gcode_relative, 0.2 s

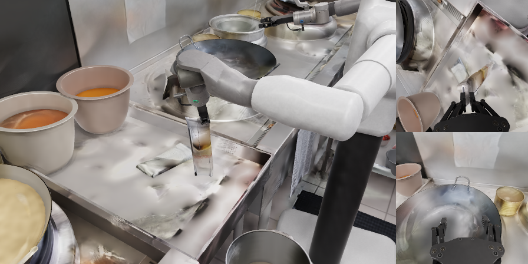R 488 -480 346, 95 18 -24, 18 -98 -2, 70. L 431 292 302, 14 -57 -81, -52 66 -55, 9. Camera 69 1132 875, 34 -75 -56, -91 -42 0

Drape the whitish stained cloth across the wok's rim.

T1 G91 G1 X0.0 Y0.0 Z0.0 A0.0 B0.0 C0.0 S70.6
T2 G91 G1 X-3.6 Y23.4 Z-10.5 A2.3 B1.4 C-0.1 S0.0
